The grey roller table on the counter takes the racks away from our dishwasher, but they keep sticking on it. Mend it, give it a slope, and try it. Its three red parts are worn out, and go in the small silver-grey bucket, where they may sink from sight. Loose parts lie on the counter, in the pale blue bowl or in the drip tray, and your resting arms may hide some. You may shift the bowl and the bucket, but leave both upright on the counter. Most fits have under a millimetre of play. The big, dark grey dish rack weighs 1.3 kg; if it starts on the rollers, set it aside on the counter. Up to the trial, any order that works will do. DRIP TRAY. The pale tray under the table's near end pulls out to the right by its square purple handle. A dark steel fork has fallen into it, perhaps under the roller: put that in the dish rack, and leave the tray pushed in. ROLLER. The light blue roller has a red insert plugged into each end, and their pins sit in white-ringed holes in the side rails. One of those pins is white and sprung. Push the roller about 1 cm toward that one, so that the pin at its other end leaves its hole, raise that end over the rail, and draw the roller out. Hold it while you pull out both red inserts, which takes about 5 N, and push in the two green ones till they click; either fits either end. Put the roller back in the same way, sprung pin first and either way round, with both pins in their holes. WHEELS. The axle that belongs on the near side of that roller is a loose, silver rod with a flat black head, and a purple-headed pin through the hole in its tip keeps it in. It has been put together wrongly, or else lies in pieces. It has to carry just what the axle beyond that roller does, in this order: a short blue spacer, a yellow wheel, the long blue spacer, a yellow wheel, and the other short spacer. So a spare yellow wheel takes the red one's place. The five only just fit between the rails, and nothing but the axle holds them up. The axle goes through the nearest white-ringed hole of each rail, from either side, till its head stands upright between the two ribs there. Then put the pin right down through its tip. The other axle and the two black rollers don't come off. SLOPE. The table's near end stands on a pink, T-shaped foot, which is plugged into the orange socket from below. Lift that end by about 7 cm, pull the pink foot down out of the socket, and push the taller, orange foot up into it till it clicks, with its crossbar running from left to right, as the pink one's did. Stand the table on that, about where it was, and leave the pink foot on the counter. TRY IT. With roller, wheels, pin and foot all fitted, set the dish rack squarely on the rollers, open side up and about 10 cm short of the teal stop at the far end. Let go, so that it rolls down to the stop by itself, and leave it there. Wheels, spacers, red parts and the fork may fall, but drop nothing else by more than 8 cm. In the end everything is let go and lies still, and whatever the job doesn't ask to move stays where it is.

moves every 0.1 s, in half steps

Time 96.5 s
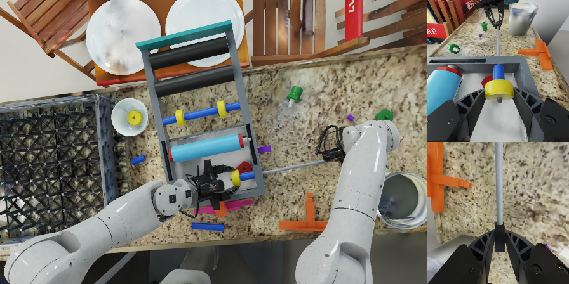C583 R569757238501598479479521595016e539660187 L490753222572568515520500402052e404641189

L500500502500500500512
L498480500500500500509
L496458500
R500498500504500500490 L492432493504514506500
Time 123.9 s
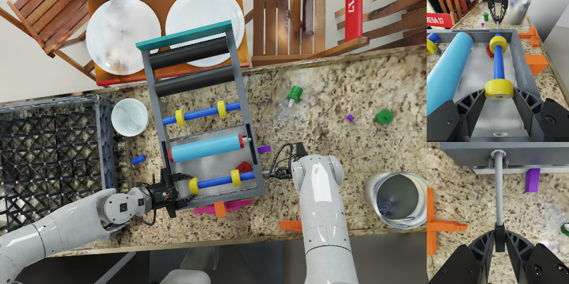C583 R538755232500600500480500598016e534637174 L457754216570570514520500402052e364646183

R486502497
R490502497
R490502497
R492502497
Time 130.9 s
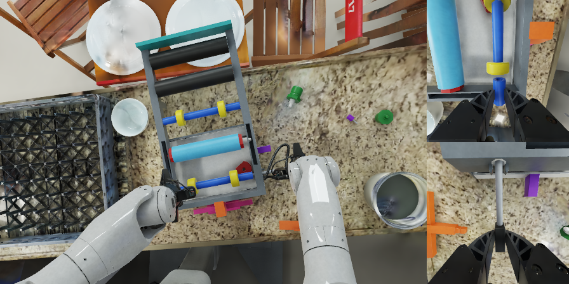C583 R536756232500600500480500598016e533637174 L445745213502600500520500402022e402625172

L496520502
L498508498
hold
hold
R502500502 L504504502
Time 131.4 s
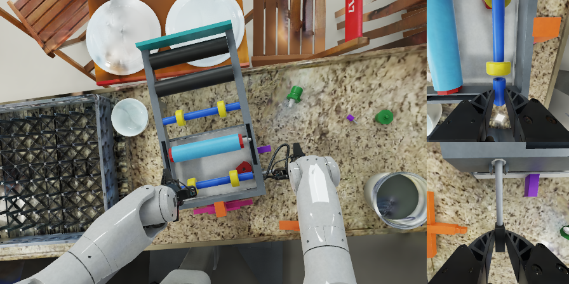C583 R536756232500600500480500598016e533637174 L445747213501600500520500402022e404626173

L510506505
R504500500 L512504505
R506500500 L512502503
R508500503 L506502500
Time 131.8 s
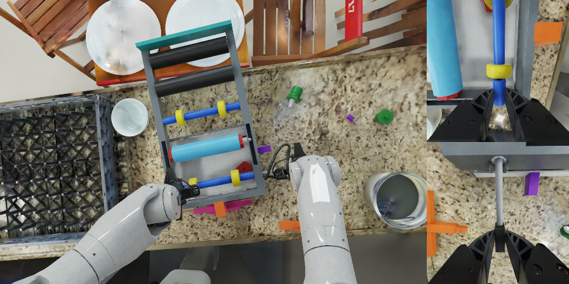C583 R537756232500600500480500598016e533637174 L447748214501600500520500402022e405627174

R510502503
R512502503 L498506500
R516500503 L498510500
R512500503 L498506500
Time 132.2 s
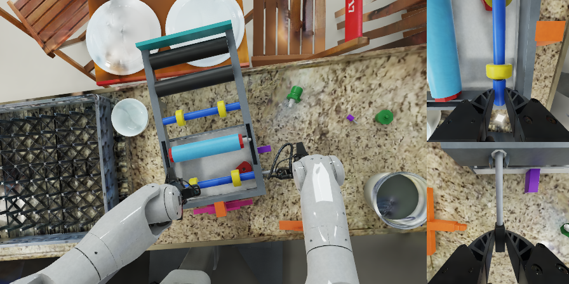C583 R539756233499600500480500598016e534638174 L447749214501600500520500402022e406627175

R506500500
hold
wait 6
R504500502
L500512498
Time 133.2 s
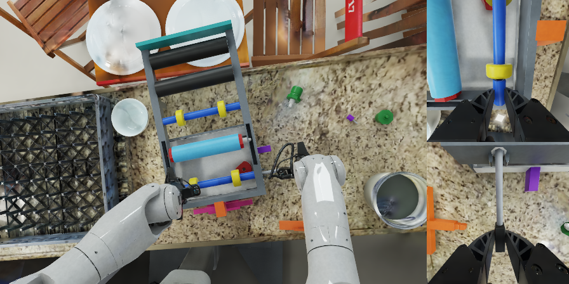C583 R539756233500600500480500598016e534638174 L447750214501600500520500402022e406627175

L500522498
L500526498
L498524498
L498514498
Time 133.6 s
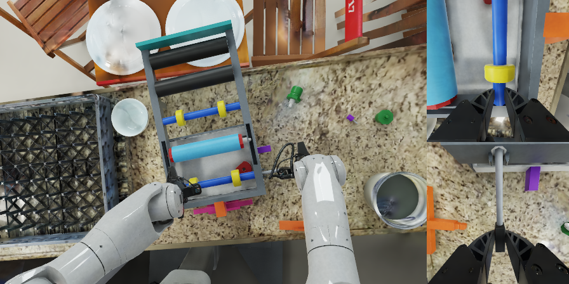C583 R539756233500600500480500598016e534638174 L447754214501600500520500402022e407629177

L500506498
hold
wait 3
R492502499
R484502497
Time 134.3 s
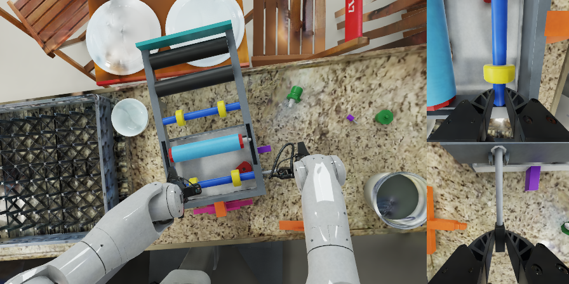C583 R539756233500600500480500598016e534638174 L447754214501600500520500402022e407629177

R472502496
R460500495
R450500492
R440500492498498506490
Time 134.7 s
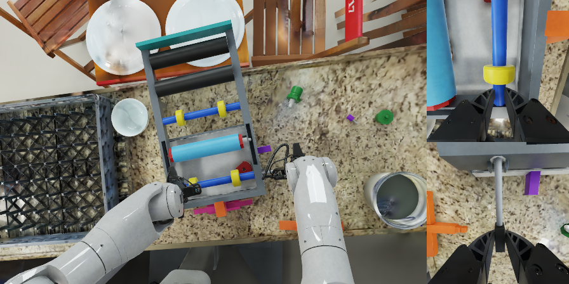C583 R535756232502600500481500598016e532637174 L447754214501600500520500402022e407629177

R441502490497498508490
R450502492500496506490
R454502493
R454502493
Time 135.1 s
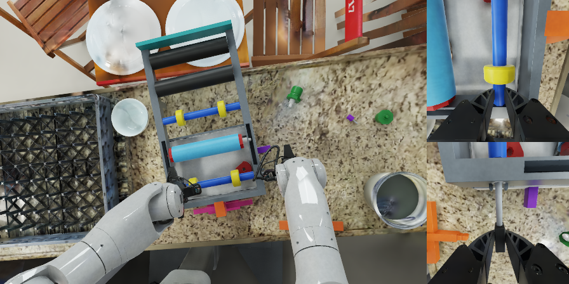C583 R530756231501600500481500598016e530636174 L447754214501600500520500402022e407629177

R500500500500500500490
R500500500
hold
hold
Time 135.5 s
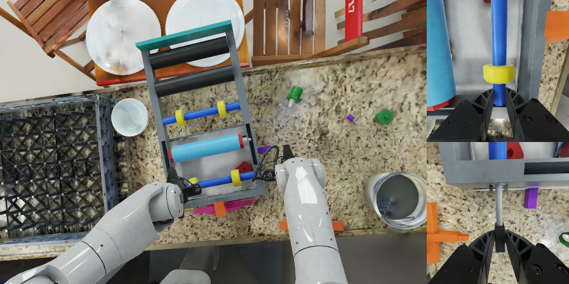C583 R530756231501600500481500598016e530636174 L447754214501600500520500402022e407629177

hold
R492500499
R486500497
R482500497
R476500496
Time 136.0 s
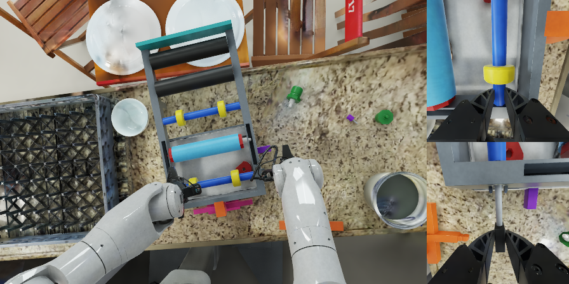C583 R529756231503600500482500598016e530635174 L447754214501600500520500402022e407629177

R474500496
R474500494
R480500497
R484500497
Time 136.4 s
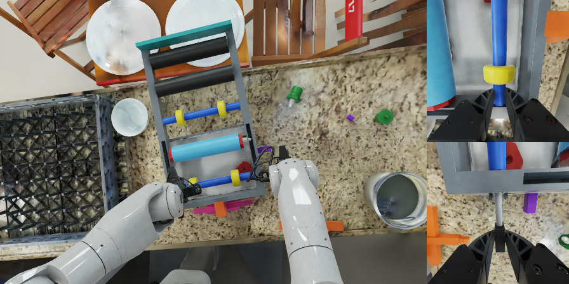C583 R527756230503600500482500598016e529635174 L447754214501600500520500402022e407629177

R488500497
R488500497
R488500497
R488500497
R488500497
R488500497
R484500499
R478500498500498506490
R476500498500496506490
R476500500500496506490
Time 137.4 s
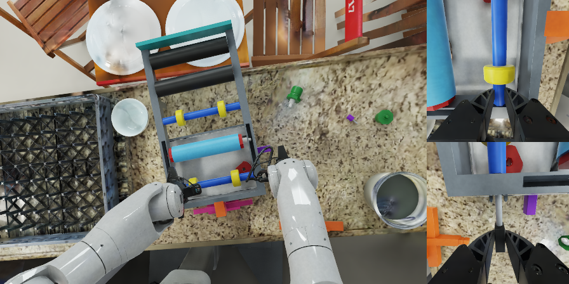C583 R526756230502600500481500598016e529635174 L447754214501600500520500402022e407629177

R476500500500496506490
R480502501
R482502501
R482500501
R482500501
R482500501
R482500501
R482500501
R480500499 L500500500500500500517
R476500498 L500500500500500500517
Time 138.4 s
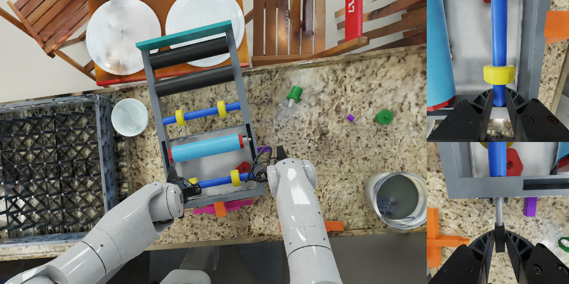C583 R525756230502600500481500598016e529635174 L447754214501600500520500402029e407629177

R472500496 L500488500500500500513
R470500496 L500478500
R468500496 L498460502
R468500496 L496450502
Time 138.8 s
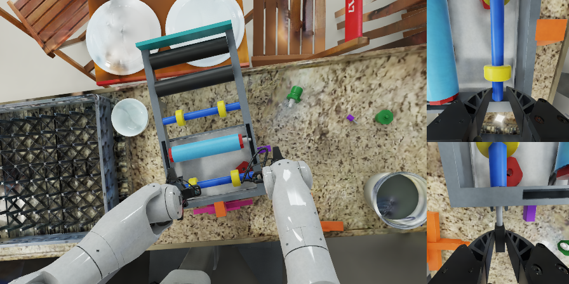C583 R522756229501600500481500598016e528634174 L448749213501600499520499402037e406627175

R468500496 L498458504
R468500496 L498470504
R476500498 L496484502
R482500499 L496494502
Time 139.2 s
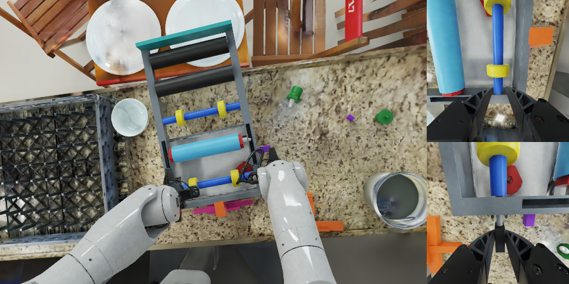C583 R520756229501600500481500598016e527634174 L448744213501600500520500402037e405625172

R486500499 L496498502
R486500501
R486500501
R486500499
R486500499
R486500501
R486500501
R478500498
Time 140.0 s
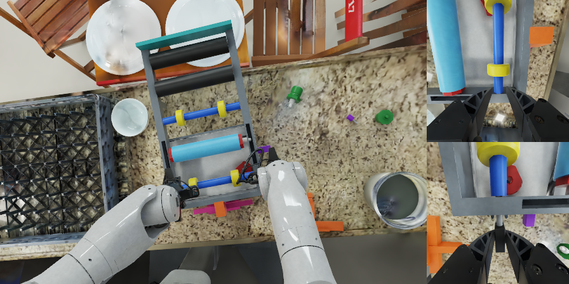C583 R520756229501600500481500598016e527634174 L447744214501600500520500402037e404625172

R470500496
R466500496
R466498496
R466498496
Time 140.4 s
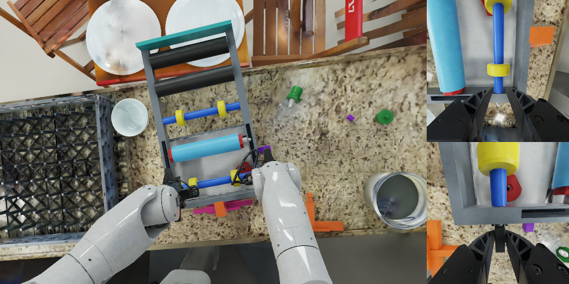C583 R516756228501600500481500598016e526634174 L447744214501600500520500402037e404625172

R468498496
R478500498
R482500499
R482498499
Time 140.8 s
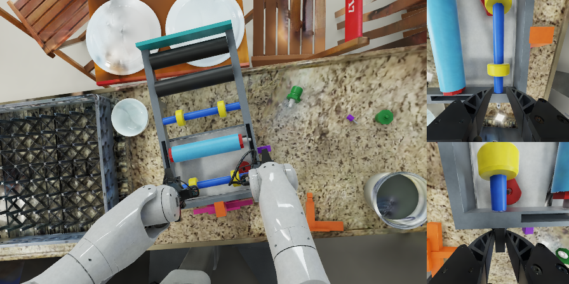C583 R515756228502600500481500598016e525633175 L447744214501600500520500402037e404625172

R482498499
R482500499
R482500499
R482498499
R482498499
R482500499500498504517 L486498501502510502496
R482500499500498504517 L472498502504520502500
R488480499500498504513 L450496502506538502500
R500458500 L428494503506552504500
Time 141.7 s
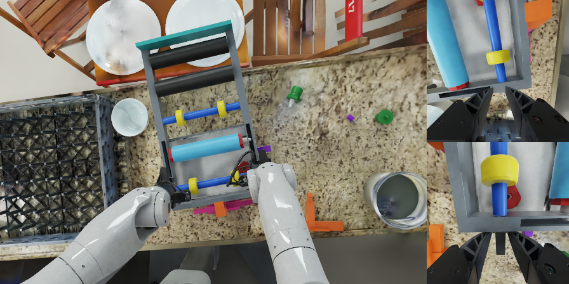C583 R513753227500600499480501598031e525632173 L438744215498600504498504400034e399623170

R529436518504508500500 L416490502508558505500
R554424532506518500500 L412490504508560505500
R582438554512532501500 L410490501508560505500
R597458567516538503500 L410490503508560507500
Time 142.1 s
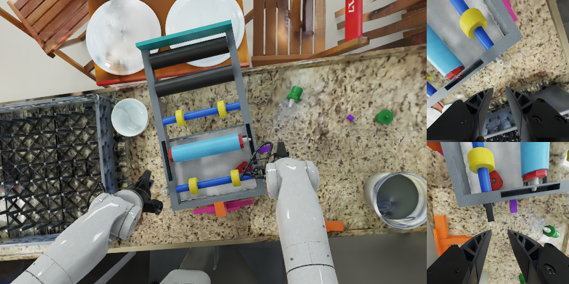C583 R525741235500600505496495600031e528630168 L419742216496599511454508412034e389620163

R609478570514542503500 L412490502508562507500
R609488570512544503500 L412492502508562505500
R609498568512544501500 L414492502508560505500
R611502570514542501500 L414492502508560505500
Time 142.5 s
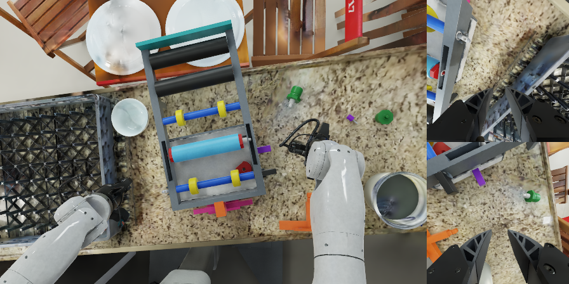C583 R547739249501599514527486595031e535637172 L400740218498598519418509444034e377619154

R609520568514540503500 L414490500508560505500
R606536566512540503500 L414492500508558505500
R594564557510536501500 L414492502508560505500
R582580554510532501500 L414492500508560503500
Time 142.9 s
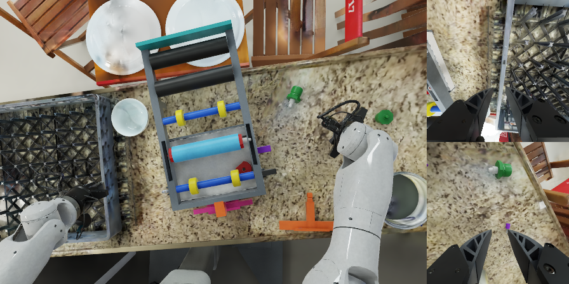C583 R568748262505598522552479583031e540651181 L381738219503597525401506489034e362624143

R565586541508526501500 L414490504508558503500
R556580534508522501500 L415490504508558503500
R536554525506514502500 L423492504508552503500
R527534516502508500500 L432492503506546502500
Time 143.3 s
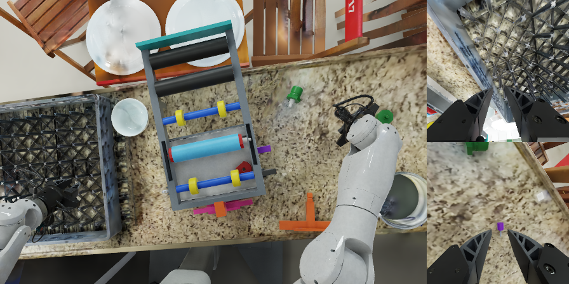C583 R578763268508597524563476574031e542666187 L364737219510596528405501531034e346635133

R511512511 L454494503504532500500e487514483
R500504504 L470496502502518500500e508490499
R496498504 L482500497500508502500
R496496504 L494502498
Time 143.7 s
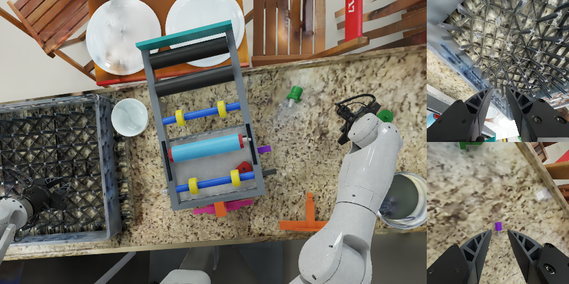C583 R579764268508597524563476574031e542669188 L358736220513595528409500542034e344636131

R496496504
R498496504
R498498504
hold
hold
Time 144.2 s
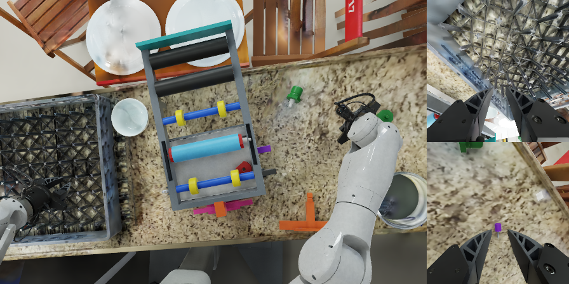C583 R578764269508597525563476574031e541669189 L358736220513595528409500542034e344636131

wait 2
R502518504500500500495
R503534508500500500495
R504544506
R504542506
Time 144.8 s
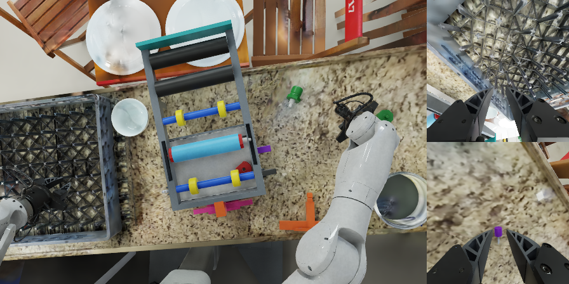C583 R579770270508597525563476574027e541675190 L358736220513595528409500542034e344636131

R502534504
R502524502
R500510502
hold
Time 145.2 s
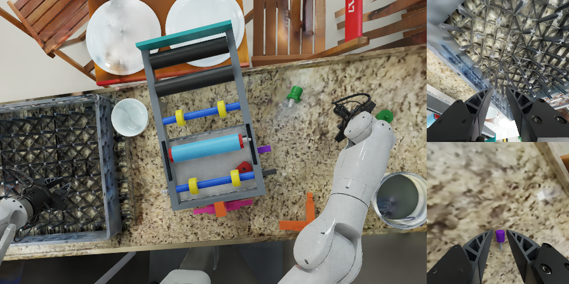C583 R579774270508597525563476574027e540679191 L358736220513595528409500542034e344636131

hold
hold
R500500502502500500473
R500500502502500500473
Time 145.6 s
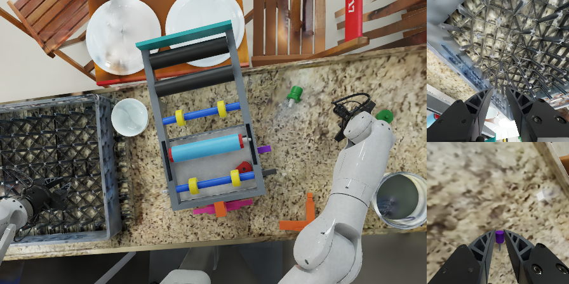C583 R579774271508596525563476574016e540679191 L358736220513595528409500542034e344636131

R500500500500500500485
R502500500500500500485
R502500500500500500485
hold
